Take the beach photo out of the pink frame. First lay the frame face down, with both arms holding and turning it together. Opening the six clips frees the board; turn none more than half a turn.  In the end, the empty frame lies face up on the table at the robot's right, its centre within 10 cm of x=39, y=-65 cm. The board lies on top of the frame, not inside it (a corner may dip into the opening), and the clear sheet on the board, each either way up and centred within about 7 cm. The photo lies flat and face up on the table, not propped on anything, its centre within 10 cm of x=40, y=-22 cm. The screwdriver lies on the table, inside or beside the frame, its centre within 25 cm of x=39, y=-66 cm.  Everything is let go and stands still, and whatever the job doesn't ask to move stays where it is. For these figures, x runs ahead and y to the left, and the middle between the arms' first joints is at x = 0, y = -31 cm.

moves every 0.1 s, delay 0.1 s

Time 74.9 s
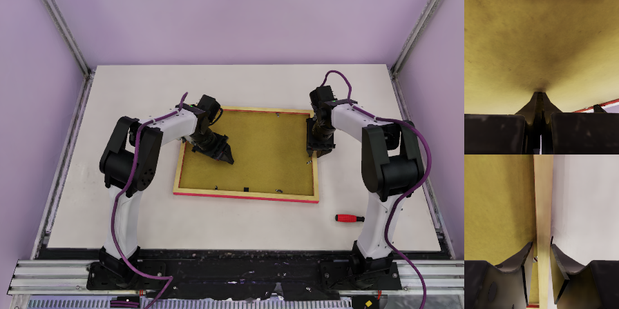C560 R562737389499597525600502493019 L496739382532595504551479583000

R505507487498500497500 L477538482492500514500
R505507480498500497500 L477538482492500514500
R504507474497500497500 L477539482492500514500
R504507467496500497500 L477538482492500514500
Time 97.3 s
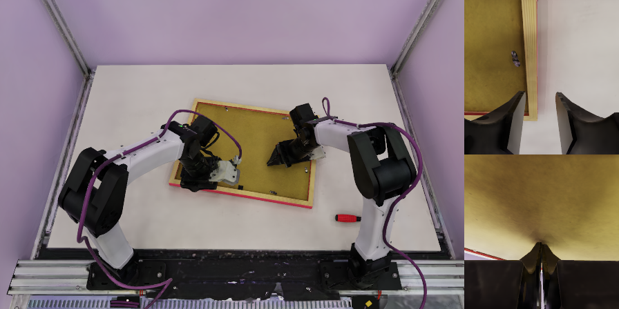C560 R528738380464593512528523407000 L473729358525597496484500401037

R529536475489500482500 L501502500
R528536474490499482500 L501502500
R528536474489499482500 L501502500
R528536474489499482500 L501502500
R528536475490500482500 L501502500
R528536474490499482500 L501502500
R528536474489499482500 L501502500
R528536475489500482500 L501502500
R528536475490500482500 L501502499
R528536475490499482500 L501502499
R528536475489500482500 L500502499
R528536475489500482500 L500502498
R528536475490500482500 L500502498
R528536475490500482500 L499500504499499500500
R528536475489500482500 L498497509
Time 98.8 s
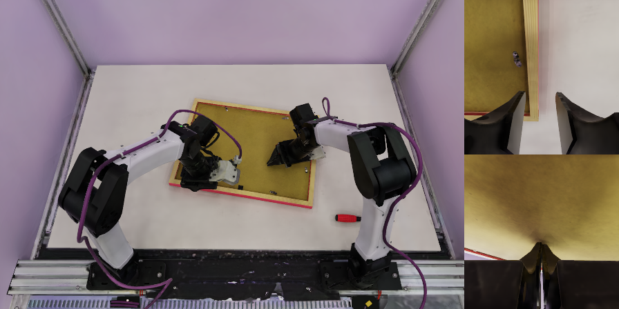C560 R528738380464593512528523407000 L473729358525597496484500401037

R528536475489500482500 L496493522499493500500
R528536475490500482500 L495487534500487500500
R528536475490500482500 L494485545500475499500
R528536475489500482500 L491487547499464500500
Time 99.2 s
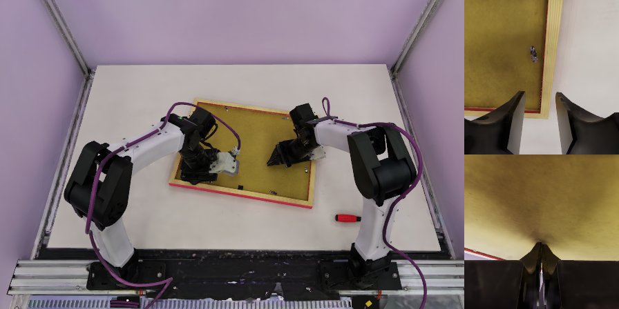C560 R528738380464593512528523407000 L473728367526596499492501400037

R529536475489500482500 L489490547498454500500
R529536475489500482500 L488493546498448501500
R528536475490500482500 L487493547498443502500
R528536474490499482500 L487493548499441502500
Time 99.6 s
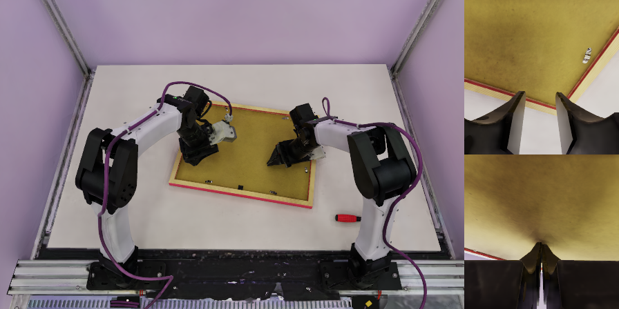C560 R528738380464593512528523407000 L470726382526596509535499406037

R528536474489499482500 L487493550499440502500
R528536475490500482500 L486493549499439502500
R528536475490500482500 L485493550499441502500
R528536475490499482500 L484494550499443502500
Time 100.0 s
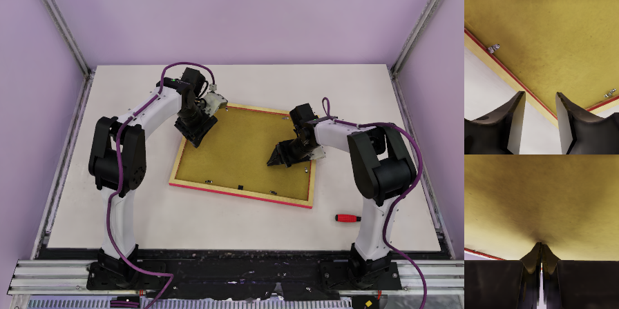C560 R528738380464593512528523407000 L468726399517597519578499437037

R528536475489500482500 L483496550499452502510
R528536475489500482500 L482499549499460502510
R528536475489500482500 L484505540499473502508
R528536475490500482500 L485510531498482503500
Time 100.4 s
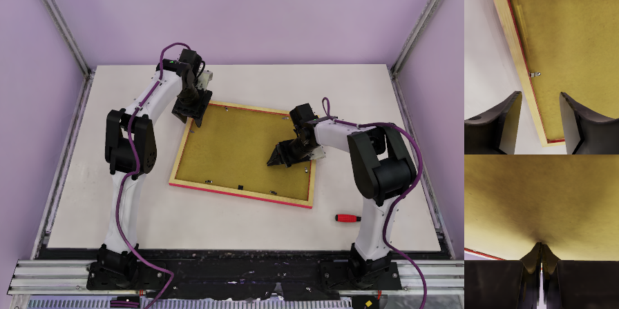C560 R528738380464593512528523407000 L465727417510596526596497471047

R528536475490500482500 L488515515497489503500
R528536475489500482500 L491516507498493503500
R529536475490500482500 L492515500499495503500
R529536475490500482500 L493513501500496503500
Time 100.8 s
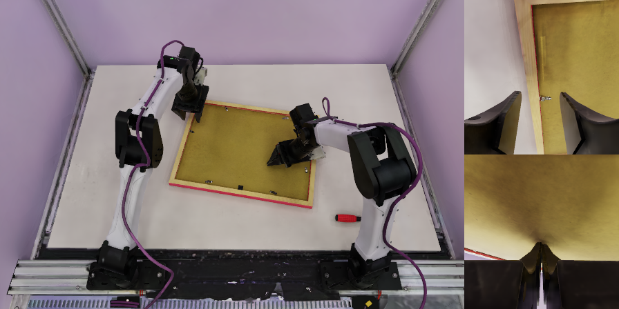C560 R528738380464593512528523407000 L464732420508597523597497477047

R528536475490500482500 L494513503502496502500
R528536475489500482500 L495509506503496502500
R528536475489500482500 L495508506503496502500
R528536475490500482500 L495502508504496502500
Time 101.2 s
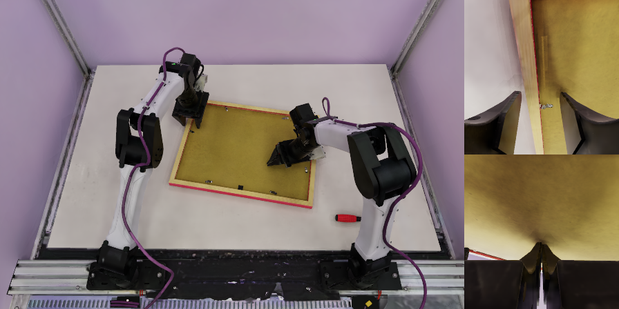C560 R528738380464593512528523407000 L463738418507598520597497477047

R528536475490499482500 L495502509505496502500
R528536475489500482500 L496503509505496502500
R529536475489500482500 L496503509504496502500
R528536475490500482500 L495503509504496502500
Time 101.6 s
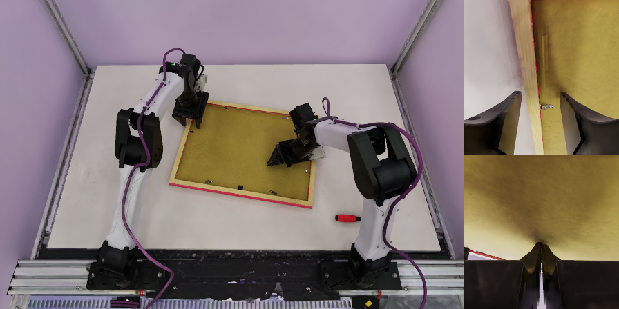C560 R528738380464593512528523407000 L463738418507598521597497477047

R528536475490500482500 L495503509504496502500
R528536474489499482500 L496503509504496502500
R528536475489500482500 L495503509504496502500
R528536475489500482500 L495503509504496502500
R528536475490499482500 L495503509504496502500
R528536475490500482500 L496503509504496502500
R528536475489500482500 L495503508504496502469
R528536475489500482500 L495503508504496502469
R528536475490500482500 L492504506504496503478
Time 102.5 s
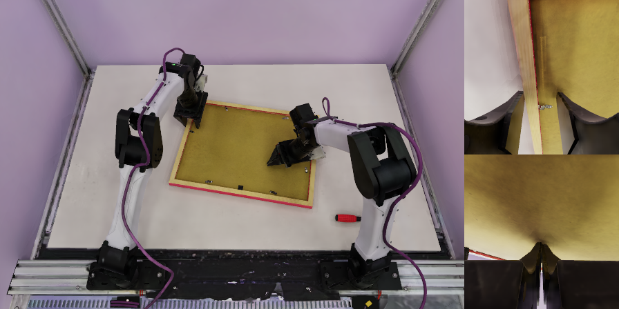C560 R528738380464593512528523407000 L463738419507597521598497479030

R528536474489499482500 L496505501502498501500
R528536474489500482500 L494505499502498502500
R528536475489500482500 L494506497
R528536475489500482500 L494506492
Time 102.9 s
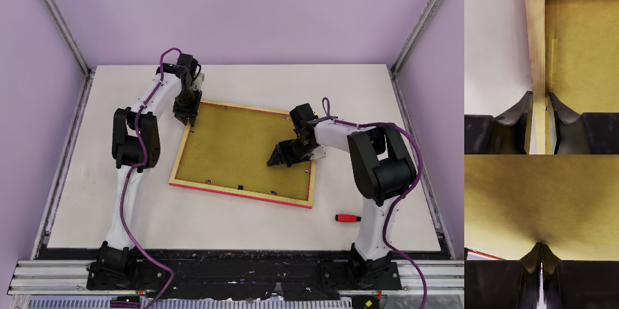C560 R528738380464592512528523407000 L462738420507597525598498480018

R528536475489500482500 L493506488
R528536475489500482500 L491507482498498503500
R528536475489499482500 L490507476497498503500
R528536475489500482500 L489507470496498503500
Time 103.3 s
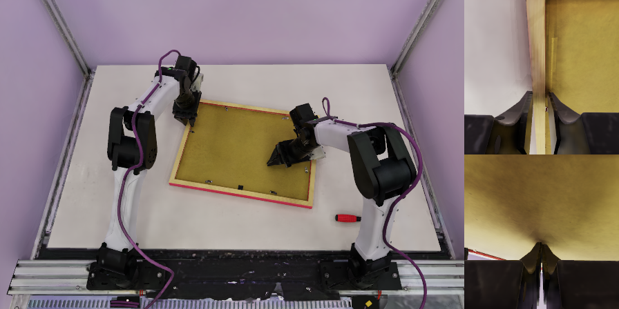C560 R528738380464592512528523407000 L462738420509595531598497481018

R528536475490500482500 L488507464493499504500
R528536474490499482500 L488508459491499504500
R528536474489499482500 L488508457491500504500
R529536475489500482500 L489508455490500504514
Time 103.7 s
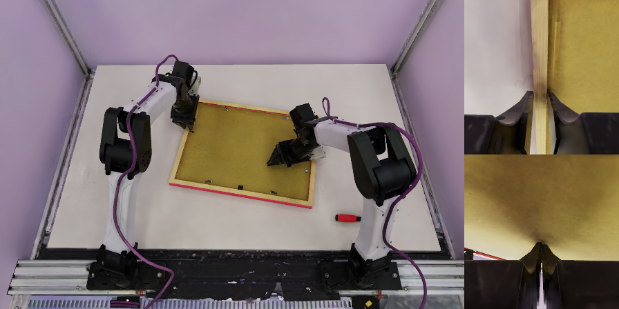C560 R528738380464592512528523407000 L460737416509593535598498482018

R528536475490500482500 L489509452488500504514
R528536475490499482500 L490509453487500504511
R528536474490499481500 L492509455488500503500
R528536475490500482500 L493507459488500503500
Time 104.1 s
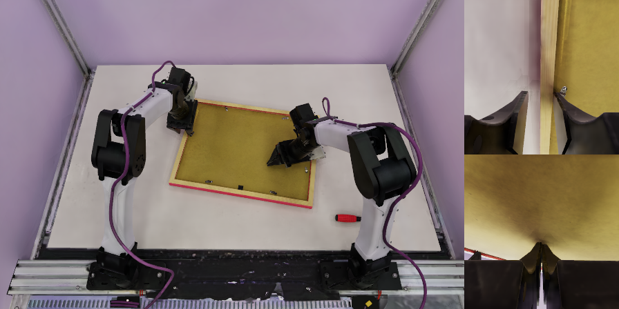C560 R528738380464592512528523407000 L458737411506593535599500483031

R528536475489500482500 L494506461488501503500
R529536475490500482500 L495499466488501503506
R529536475490500482500 L496493467488501503506
R528536475490500482500 L496485468489501503505
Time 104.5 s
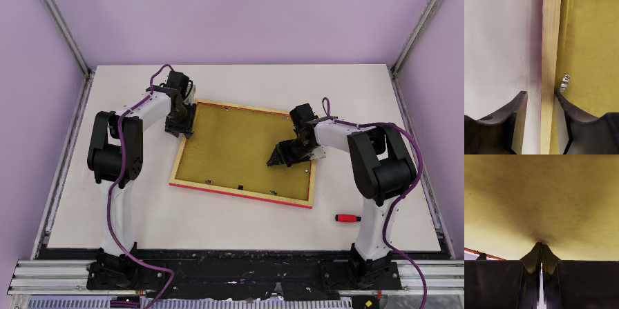C560 R528738380464592512528523407000 L457737408506594534599500484034

R528536475490499481500 L497477470490501502500
R528536475490500482500 L498474475492501502500
R529536475490500482500 L500471482495501501500
R529536475490500482500 L502471490
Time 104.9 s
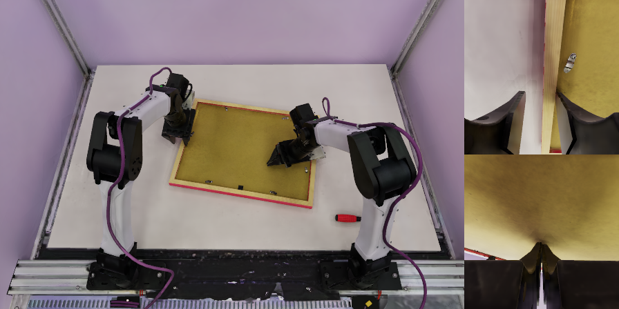C560 R528738380464592512528523407000 L455738401503597524599501484037

R528536475490500482500 L504470497
R528536475489500481500 L505470501504501499500
R528536475490500481500 L506471503504501498500
R529536475490500482500 L506471504505501498500
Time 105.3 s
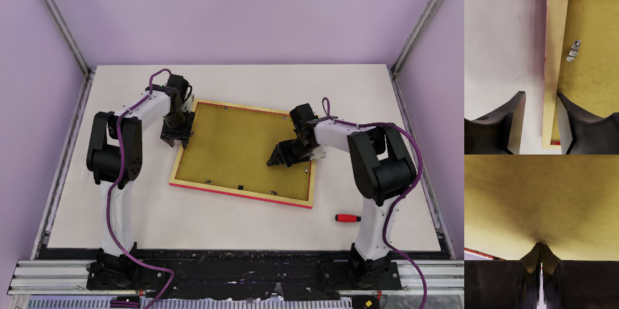C560 R528738380464592512528523407000 L454737398502598521599501484037

R529536475490500482500 L506472504504501499500
R529536475489500481500 L505474504504501499500
R528536475490500481500 L504483503503501499500
R528536475490500482500 L501495499
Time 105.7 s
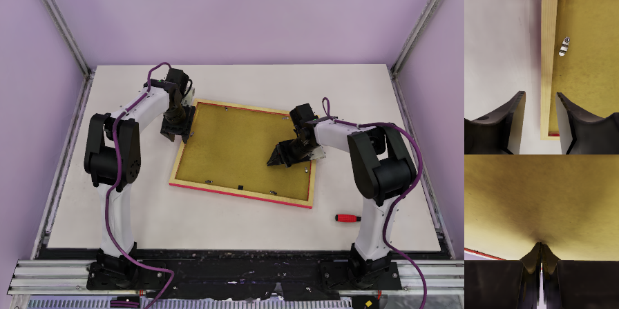C560 R528738380464592512528523407000 L456730400504597525599501483037

R529536475490500482500 L499505496
R529536475490500481500 L499507497
R529536475490500481500 L499507498
R529536475490500482500 L499507498
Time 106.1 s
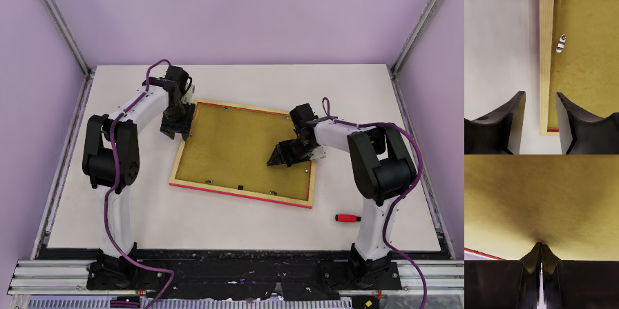C560 R528738380464592512528523407000 L456728400504597526598501483037

R529536475490500482500 L499507498
R529536475490500481500 L499507499
R528536475489500482500 L499507499
R528536475490500482500 L499507498
R529536475490500482500 L499506499
R528536475490500481500 L500506499
R529536475490500481500 L500504501
R529536475490500482500 L501503501
R529536475490500482500 L500502501
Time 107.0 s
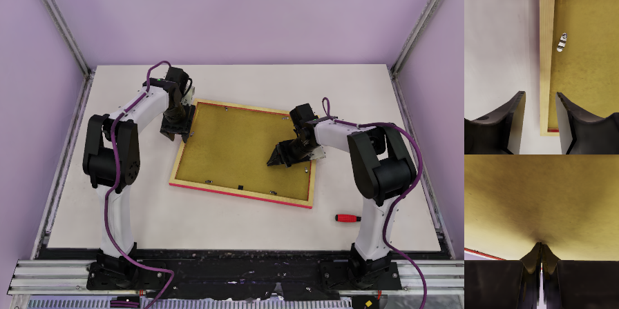C560 R528738380464592512528523407000 L456730399504597524598501483037

R529536475490500481500
R528536475490499482500
R528536475490500481500
R529536475490500481500
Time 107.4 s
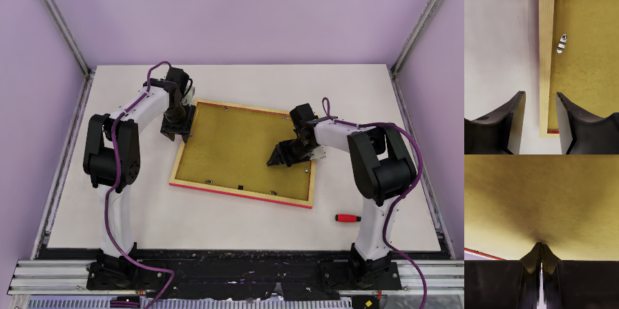C560 R528738380464592512528523407000 L456730399504597525598500483037

R529536475490500482500
R529536475490500482500 L504497503
R529536475490500482500 L509494506500501500500
R528536475490500482500 L517489513503508501500
R528536475490499481500 L526483520506514502500
R528536475490500482500 L533480524510526504500
R529536475490500482500 L536481527513535506500
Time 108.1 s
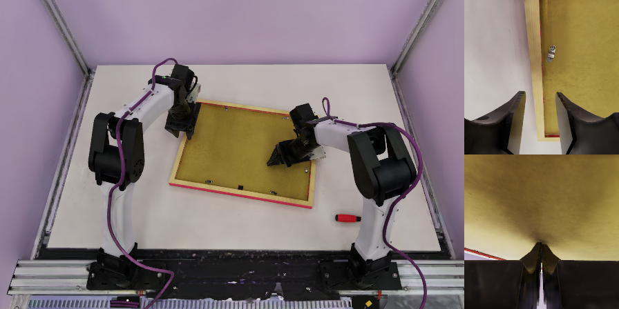C560 R528738380464592512528523407000 L462728404506596528596502473037

R529536475490500482500 L534485528516544508500
R529536475490500481500 L534487531519549509500
R528536475490499482500 L534487535522553509500
R528536475490500482500 L537485538524555508500
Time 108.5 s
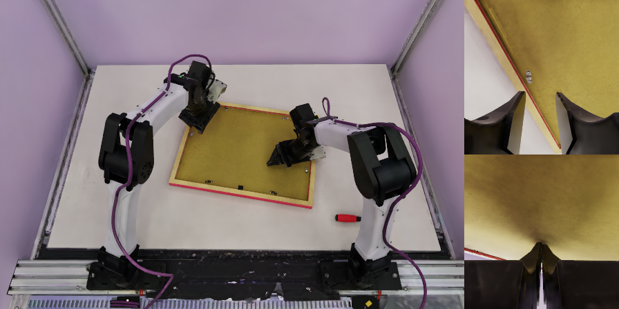C560 R528738380464592512528523407000 L472726409513592536576514436037

R529536475490500481500 L539485538524556507500
R529536475489500481500 L540486537524557507500
R529536475490500482500 L542487537524556507500
R529536475490500482500 L544485537524556507500
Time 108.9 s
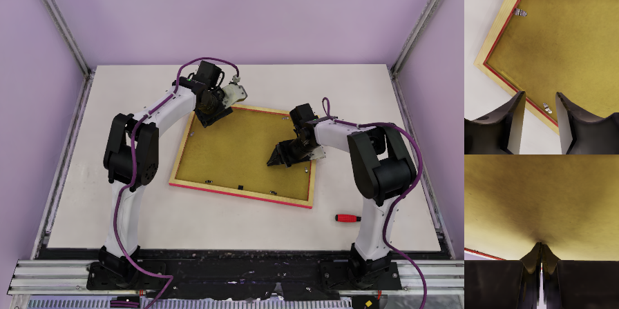C560 R528738380464592512528523407000 L482726418528587541533531411037

R529536475490500482500 L549483540522549505511
R528536475490500482500 L552482541520543504511
R528536475490499481500 L550487537515531502507
R528536475489499481500 L543497527510522501500
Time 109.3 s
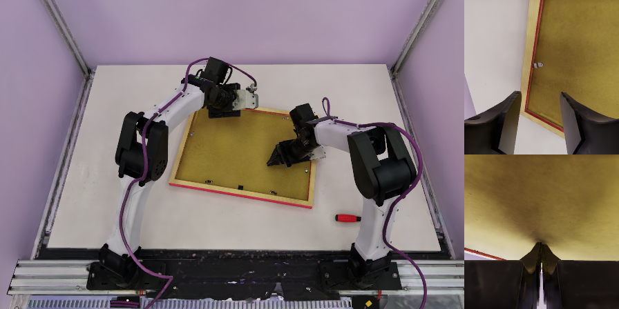C560 R528738380464592512528523407000 L493724429540582542497547412047

R529536475490500482500 L529508514504513501500
R529536475490500482500 L519514505501508500500
R529536475490500481500 L510514501500505500500
R528536475490500481500 L508509501501503499500
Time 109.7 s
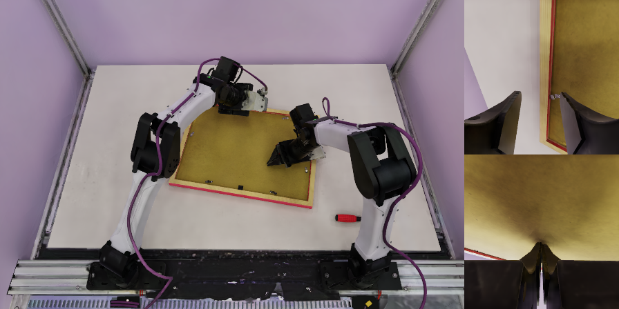C560 R528738380464592512528523407000 L501729434544581540485550415047

R528536475490500482500 L507506502502502498500
R529536475490500482500 L507508502502502498500
R529536475490500481500 L507509501502502498500
R529536475489500481500 L507507502502502498500
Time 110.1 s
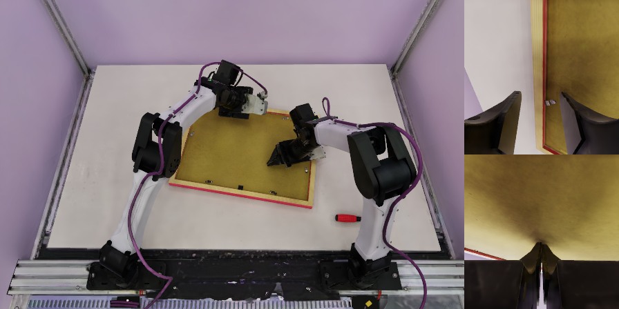C560 R528738380464592512528523407000 L501733434543581539484550415047

R529536475490500481500 L507504502502502498500
R529536475490500482500 L507502502502502498500
R529536475490500482500 L506502501
R529536475490500481500 L506502500
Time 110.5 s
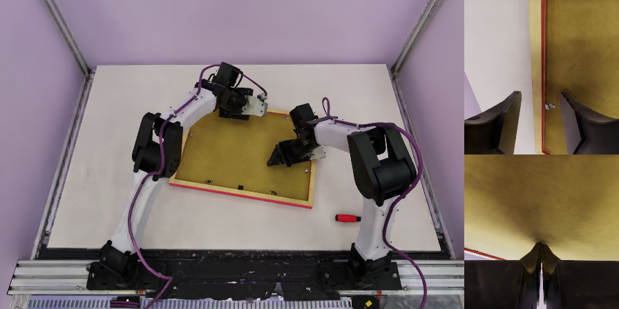C560 R528738380464592512528523407000 L501734434544580541484551416047

R528536475490500481500 L506502499
R528536475490500482500 L506502499
R529536475490500482500 L506502499
R529536475490500481500 L505502498
R529536475490500481500 L504502498
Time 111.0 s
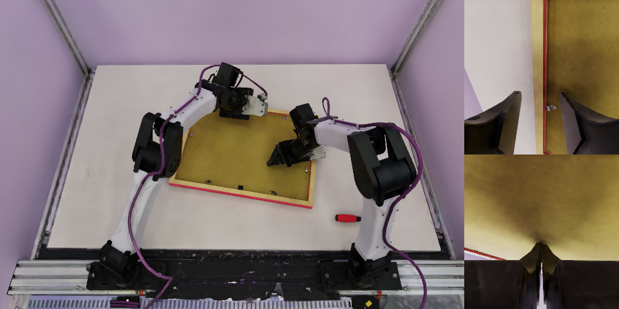C560 R528738380464592512528523407000 L502734435545579541484552416047

R529536475490500482500 L503502498
R529536475490500482500 L501502498
R529536475490500481500 L501502498
R528536475490500481500 L500502498
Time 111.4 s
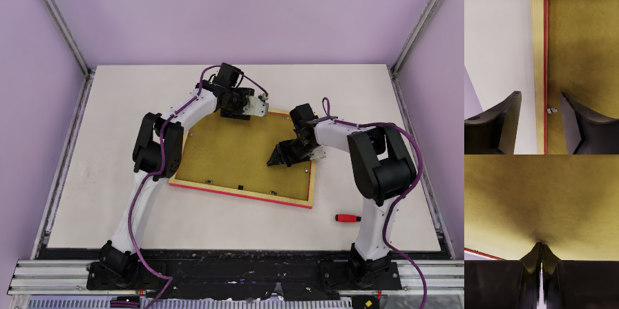C560 R528738380464592512528523407000 L503734435546579541484553416047

R528536475489500482500 L500502498
R529536475490500481500 L500502498
R529536475490500481500 L500502498
R529536475490500482500 L500502498
R529536475490500482500 L500502498
R529536475490500481500 L500502498
R528536475490499481500 L500502498
R528536475490500482500 L500502499
R529536475490500482500 L500502498
R529536475490500481500 L500502498
R529536475490500481500 L500502499
R529536475490500481500 L500502499499500500471
R529536475490500482500 L500503500499500500471
R529536475490500482500 L499503503500499500480
R529536475490500482500 L497499508
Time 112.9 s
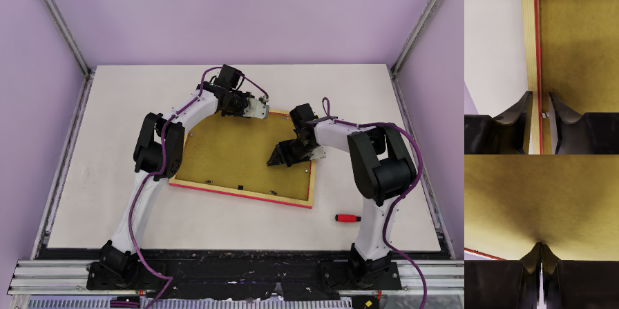C560 R528738380464592512528523407000 L503736433546580539483551416019

R528536475490500481500 L496500510
R528536475489500481500 L496502513
R528536475490500481500 L493504514
R529536475490500482500 L488505514
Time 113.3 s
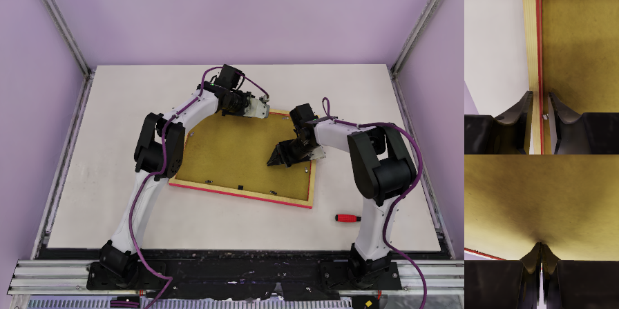C560 R528738380464592512528523407000 L504736434547579539483552416019

R529536475490500482500 L481505512
R529536475490500481500 L476505512
R528536475490500481500 L469506513
R528536475490500482500 L463506514500497502500
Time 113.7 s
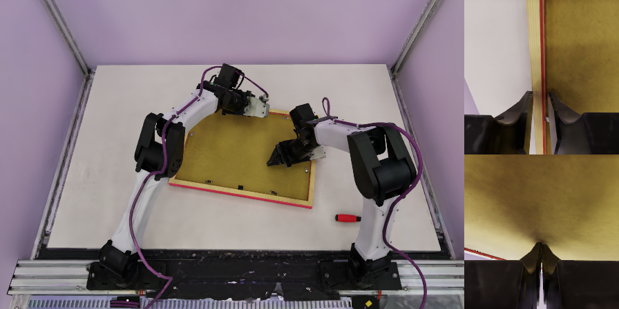C560 R528738380464592512528523407000 L504736435549578538482552416019

R529536475490500481500 L457506514500496503500
R529536475490500481500 L452506512500495505500
R529536475490500482500 L447506511499494506500
R529536475490500482500 L441506513500493507500
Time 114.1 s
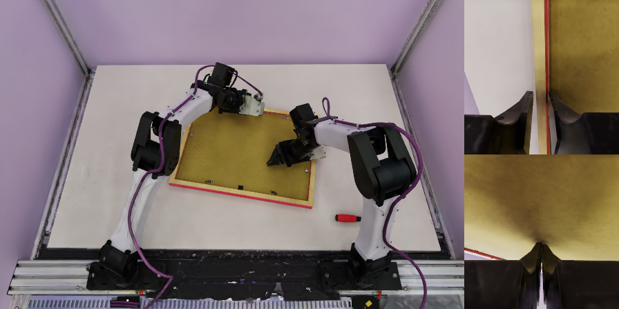C560 R528738380464592512528523407000 L503736436555575537482553417019

R529536475490500481500 L436506514499491508513
R528536475489500481500 L431506515499490510513
R529536475489500481500 L432505513499489510510
R529536475489500481500 L437507509498490511500
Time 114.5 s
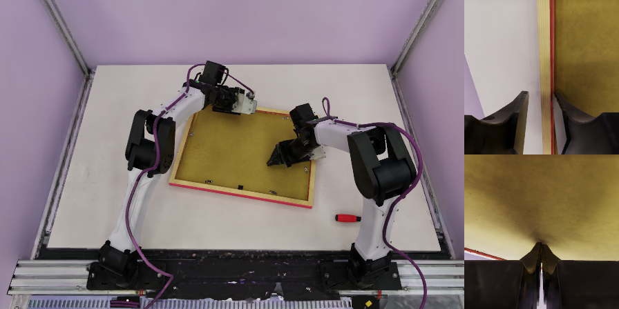C560 R527738380464592512528523407000 L498735438558573536482555419031

R529536474489500481500 L438506507498490511500
R529536474489500481500 L437504507497489511500
R530536474489500481500 L436497507497488512507
R530536474489500481500 L439490506497487512507
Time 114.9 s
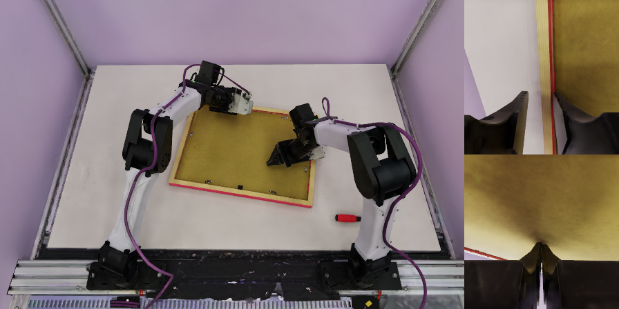C560 R527738381464592512528523407000 L495734439559572536481556420031

R530536474489500481500 L447483504497488511505
R529536474489500481500 L457476501497490510500
R530536474489500481500 L465472501498492509500
R530536474489500481500 L468469502499493507500
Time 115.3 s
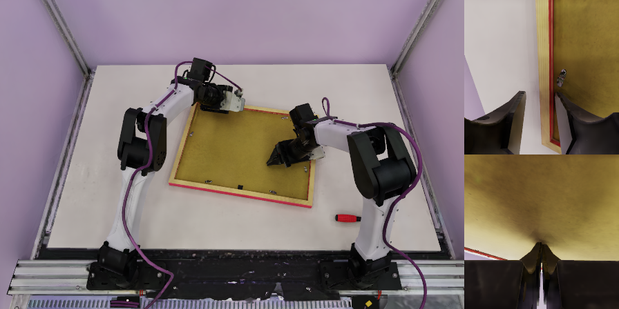C560 R527738381464592512528523407000 L487734439552577536482551416036

R530536474489500481500 L472469505502494505500
R529536474489499481500 L476469508504494504500
R529536473489499481500 L479469509505495504500
R530536474489500481500 L479468510505495503500
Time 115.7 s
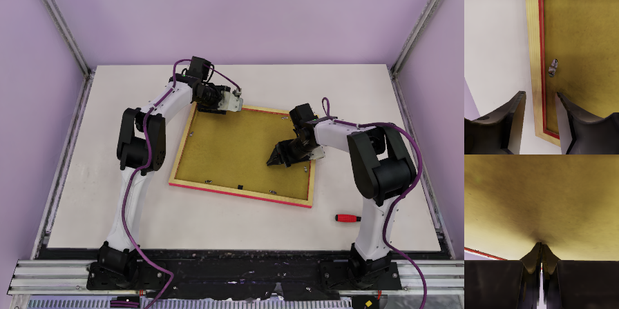C560 R527738381464592512528523407000 L485735438550579534481549415037

R530536474489500481500 L479468510505495503500
R530536474489500481500 L479468510505495503500
R529536474489499481500 L482469511506495503500
R529536474489499481500 L490470512507497501500
R529536474489500481500 L501473511508499499500
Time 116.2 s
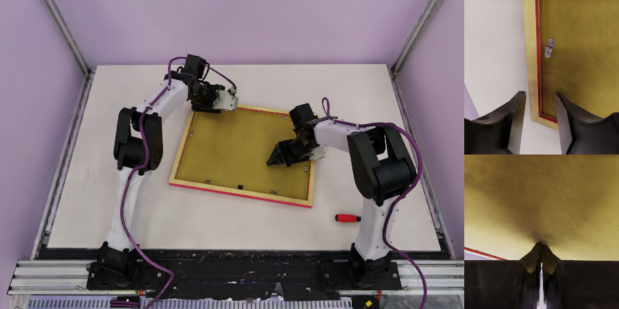C560 R527738381464592512528523407000 L479733438545582535483546413037

R530536474489500481500 L507482507506501498500
R530536474489500481500 L507494504503501499500
R530536474489500481500 L506502502
R529536474489499481500 L504506502
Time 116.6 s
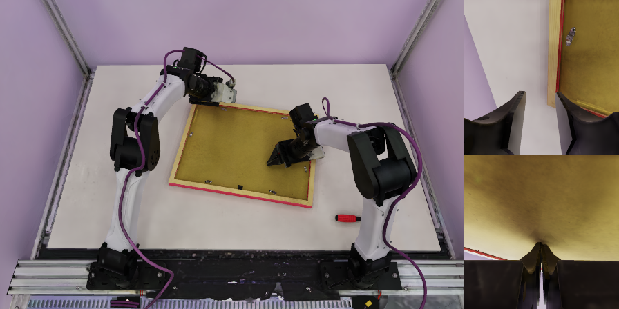C560 R527738381464592512528523407000 L478725440545580540485551415037

R529536474489499481500 L503507502
R530536474489500481500 L503507501
R530536474489500481500 L502507500
R530536474489500481500 L502508499
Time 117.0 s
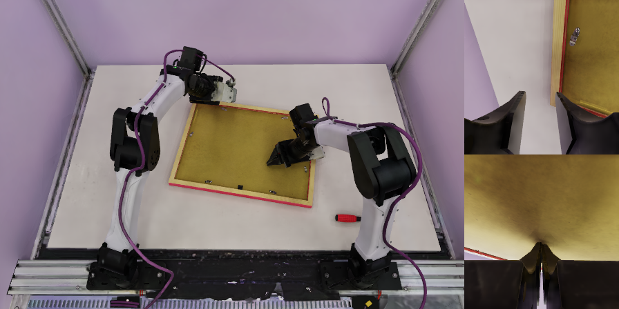C560 R527738381464592512528523407000 L478725441545579541485552416037

R529536474489499481500 L502508499
R529536474489499481500 L502508498
R530536474489500481500 L501508498
R530536474489500481500 L501509498
R530536474489500481500 L500508498
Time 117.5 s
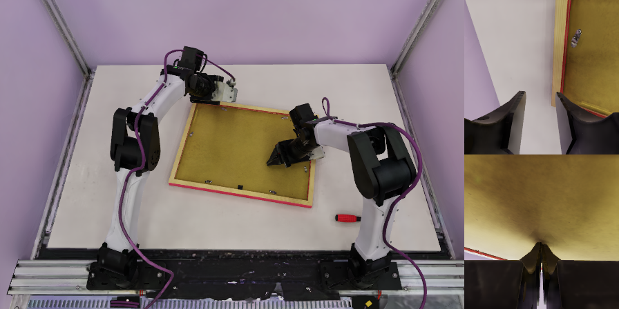C560 R527738381464592512528523407000 L479725441545579541485553416037

R529536474489499481500 L500507499
R529536474489499481500 L500503499
R530536474489500481500
R530536474489500481500
